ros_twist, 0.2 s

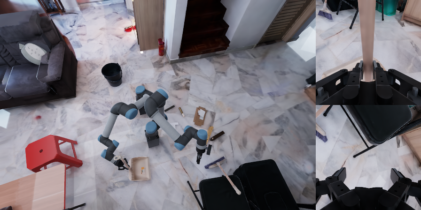R 317 -688 601, -8 -49 -87, -65 -63 42, 85. L -332 -523 297, 62 -57 -53, -66 -75 4, 17. Camera -92 -812 1918, 14 49 -86, 96 -28 0

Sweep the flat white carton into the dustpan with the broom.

right_twist: {linear: {x: 0.108, y: -0.099, z: -0.053}, angular: {x: -0.19, y: -0.10, z: -0.39}}
right_gripper: {position: 0.085}
left_twist: {linear: {x: 0.000, y: 0.000, z: 0.000}, angular: {x: 0.00, y: 0.00, z: 0.00}}
left_gripper: {position: 0.000}
